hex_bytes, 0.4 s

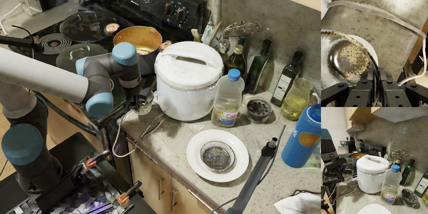R -94 847 775, 5 99 14, -38 15 -91, 4. Camera 925, 0 74 67, 100 0 0

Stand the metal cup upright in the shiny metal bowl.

7FB8017FE800800800FFF
